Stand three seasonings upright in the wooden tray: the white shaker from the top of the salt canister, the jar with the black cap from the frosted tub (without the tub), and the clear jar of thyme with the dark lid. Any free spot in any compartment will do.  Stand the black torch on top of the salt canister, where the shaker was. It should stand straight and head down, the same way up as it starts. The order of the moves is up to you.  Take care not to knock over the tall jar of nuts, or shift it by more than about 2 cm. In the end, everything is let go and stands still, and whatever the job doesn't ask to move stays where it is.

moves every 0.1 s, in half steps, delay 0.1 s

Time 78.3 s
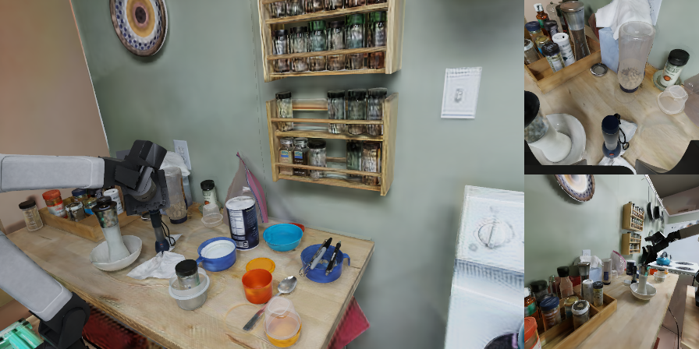C521 R422595446475552582596501528054

R499498496
R496498497
hold
hold
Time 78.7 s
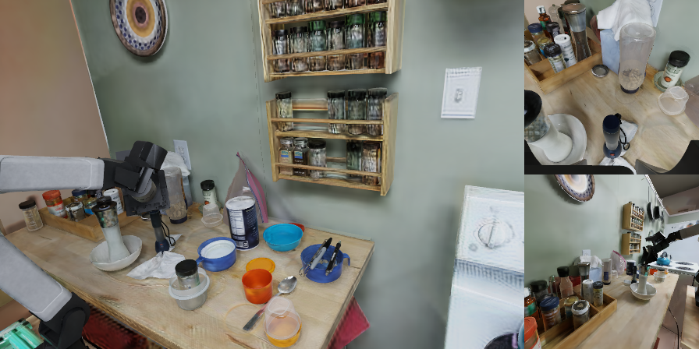C521 R421595446474550583596501529054

hold
hold
hold
R496508511
R492516521
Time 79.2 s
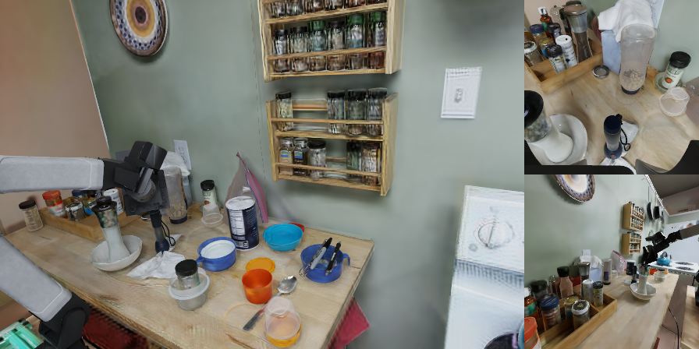C521 R422594447474548584596499530054

R485532536
R477550549493500503500
R476566554489502506500
R478570553487506506500
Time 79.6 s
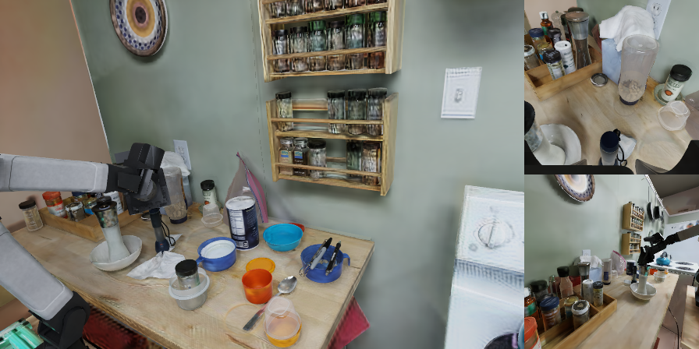C521 R419597454473546585595497533054

R483564548487508506500
R484558540487508506500
R490548531489508506500
R492540523489508504500
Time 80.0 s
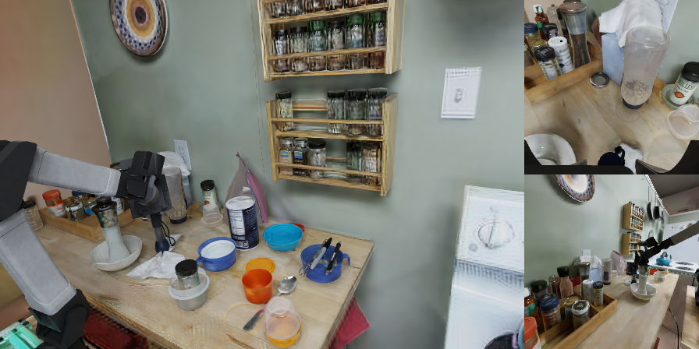C521 R417604462472547584595498532054

R494530513491506502500
R495524507491506502500
R495520505491504502500
R495520503491504502500
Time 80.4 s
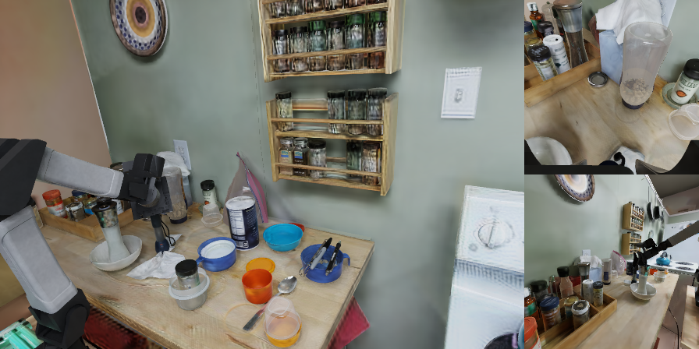C521 R417605463474547584595499531054

R495520505491504502500
R495518503491502502500
R497514504494502501500
R499504504
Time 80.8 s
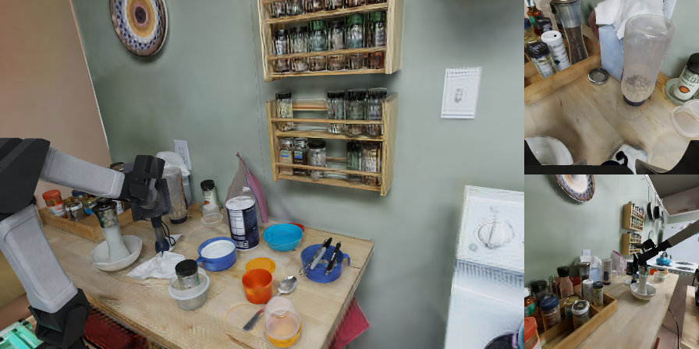C521 R416608463474550582595501530054

R501498504
R501496504
R501494504
R501494504
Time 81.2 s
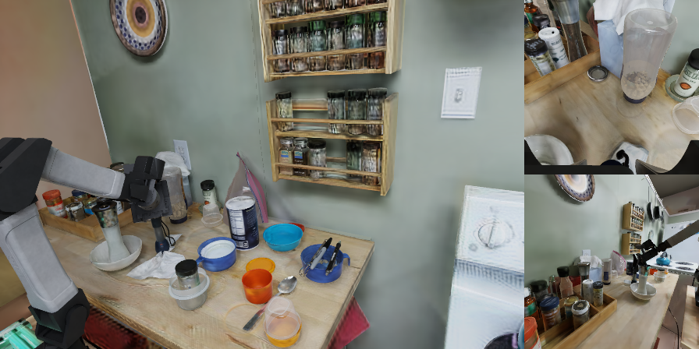C521 R416609463474551582596501529054

R501494504
R501492504
R501492504
R501492504
R500496502
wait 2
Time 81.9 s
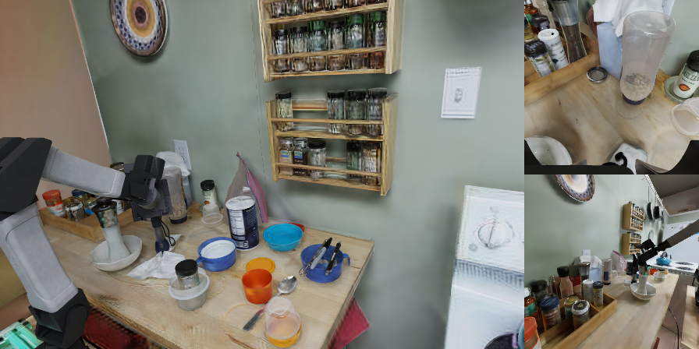C521 R416608464474550582596501529051

hold
R500500500500500500491
R500500500500500500491
R500500500500500500481
R500500500500500500481
R500500500500500500481
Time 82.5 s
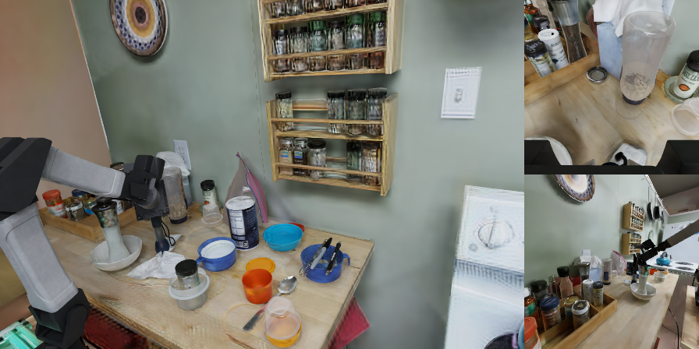C521 R416608464474550582596501529026

R500500500500500500483
R500500500500500500491
R500500500500500500484
R500500500500500500491
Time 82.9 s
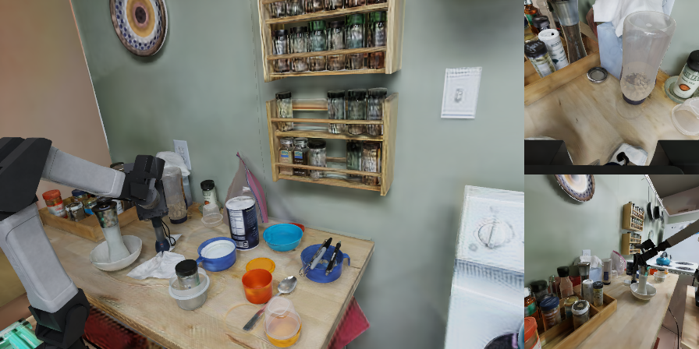C521 R416608464474550582596501529025

R500500500500500500491
R500486500500500500491
R500472500
R500442500
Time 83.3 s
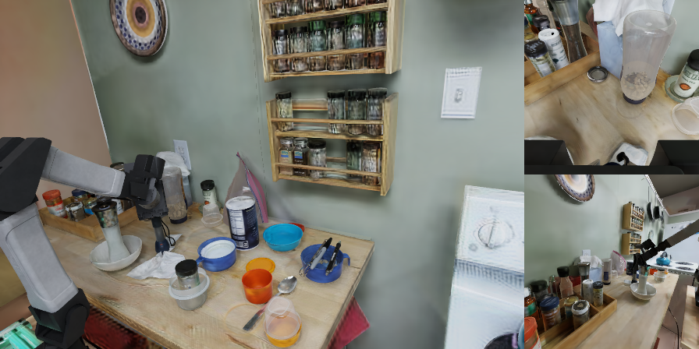C521 R416608463474552581596503529025

R501410504506500499490
R513368508513504496490
R521336510518508493490
R540334505518516493490
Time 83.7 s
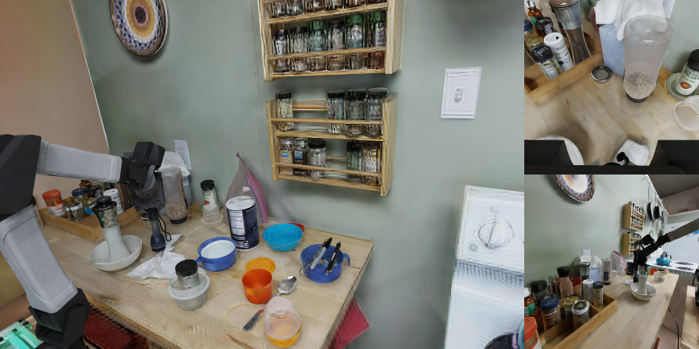C521 R416592463474555580596505528025

R553350500516524493490
R574390494511534496490
R590420488509544496490
R607436483507554497490
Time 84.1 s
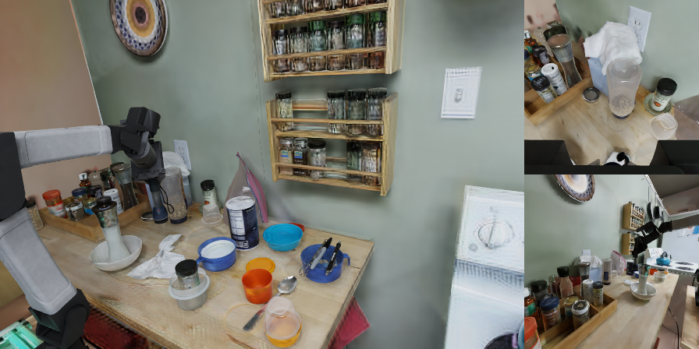C521 R425578463485552584599502516025

R618442479504560499490
R628440477506564499490
R632444478506566499490
R632456478502568500490
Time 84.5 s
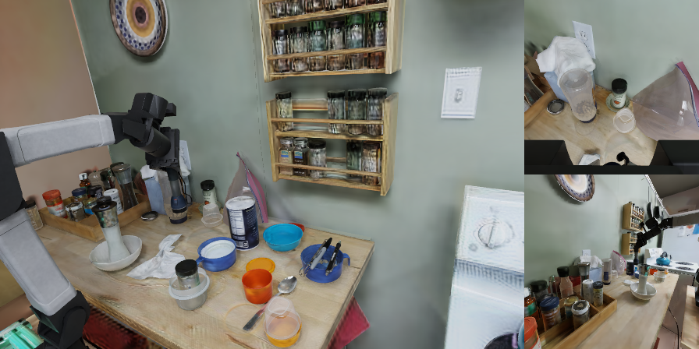C521 R443569461511550586599501487025

R633464476500568500490
R624468476502564500490
R619468475502562500490
R600474476502554500490
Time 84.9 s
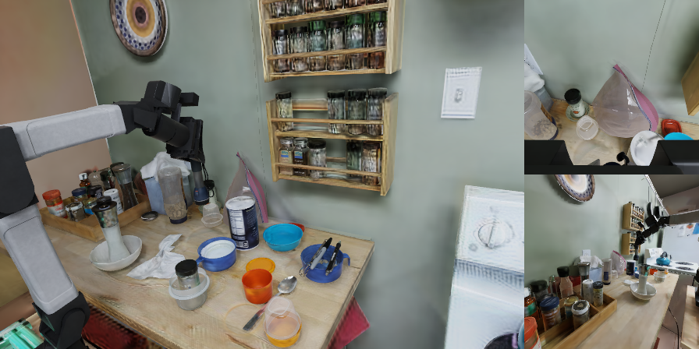C521 R461565459536551578591501458025

R588480478504546499490
R567490480504536499490
R554494482504530499490
R539490489504520499490
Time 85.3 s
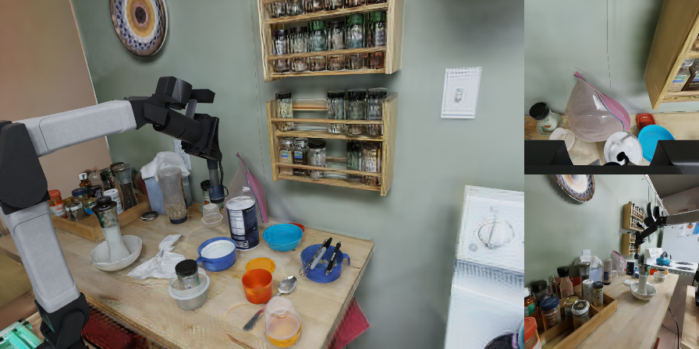C521 R470566457549552570581501442025

R528486491505514497490
R522482492505510497490
R518482493505508497490
R518482493505506497490
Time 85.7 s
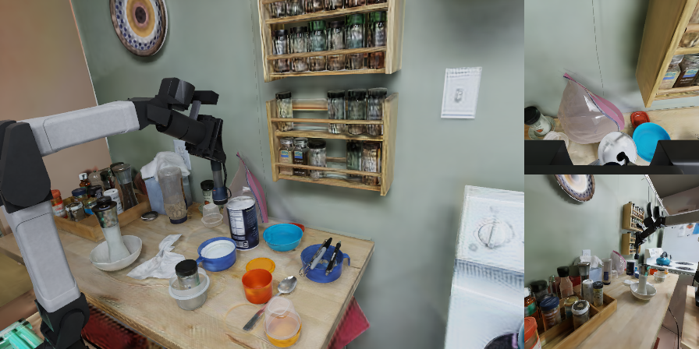C521 R472566456552552568579501439025

R516484493505506497490
R513488494505504497490
R509492498
R502494498
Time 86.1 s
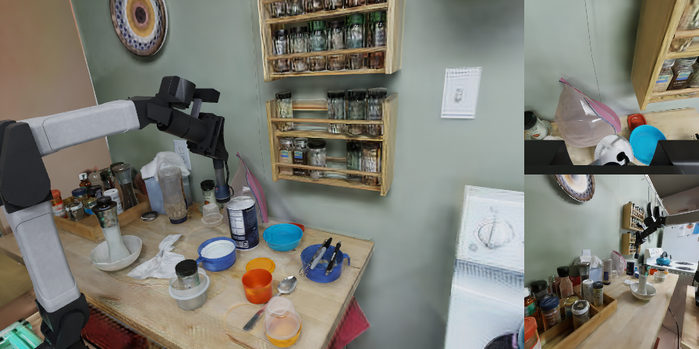C521 R474564456554550568578501437025

hold
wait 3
R507500507
R513502517
R523506529
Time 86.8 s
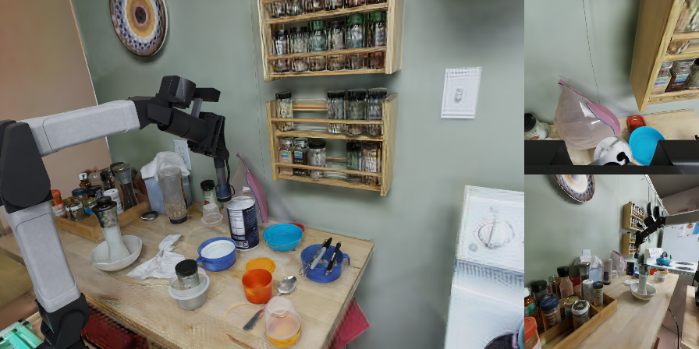C521 R475564456554550568578501437025

R530512536
R533518539
R532520538
R521514528
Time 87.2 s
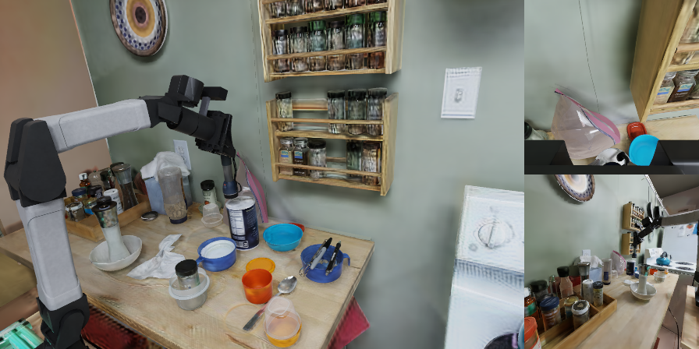C521 R480565462554550568578501437025

R516516521
R513520519
R514522521
R509524516
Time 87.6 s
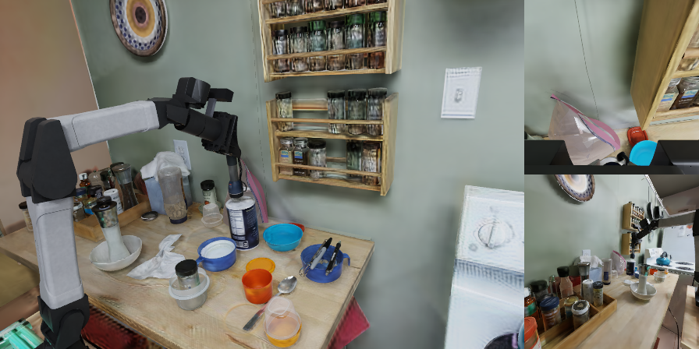C521 R482567465554549568578501437025

R506526511
R504524509
R503528507
R501540504495500503490
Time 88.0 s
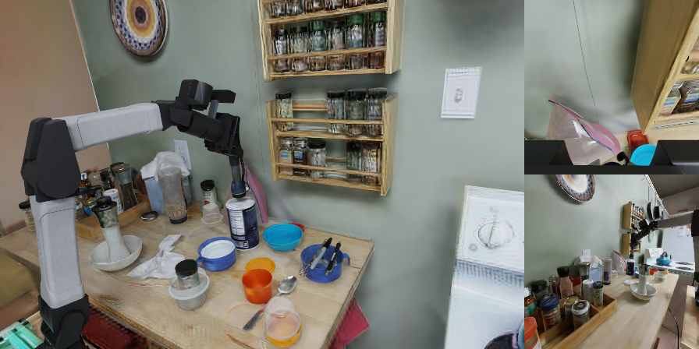C521 R484566466555546569578501437025

R498548502493500505490
R496552497491500506490
R494550497490500508490
R496544497493500507490
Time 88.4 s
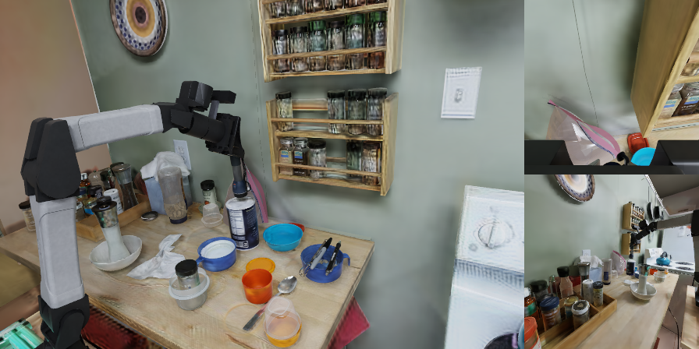C521 R484567467556546569578501437025

R496542497493500507490
R494542499493498507490
R494540497493498507490
R496534499493500505490
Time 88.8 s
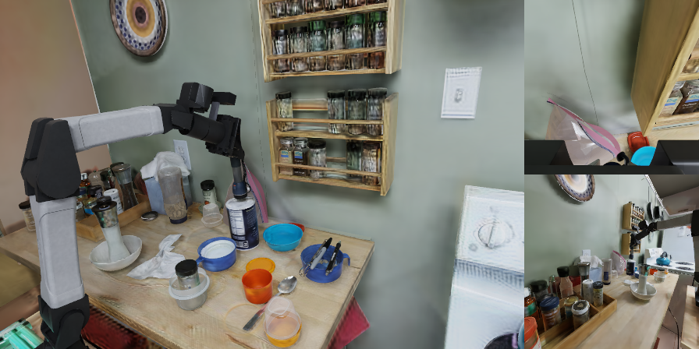C521 R484569466555548569578501437025

R498524500495500503490
R498514502
R498508502
hold
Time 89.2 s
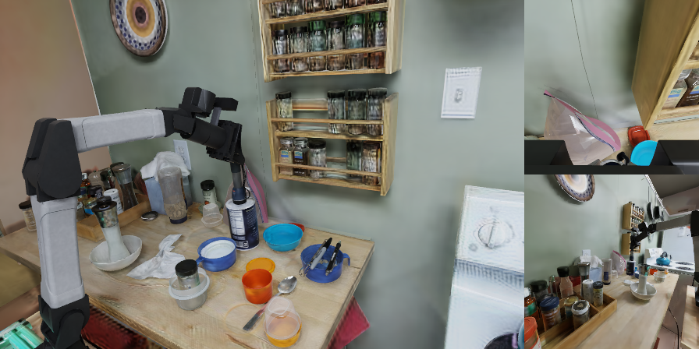C521 R483572466554550568577501437025

hold
hold
R500500500500500500527
R500500500500500500527
R500500500500500500520
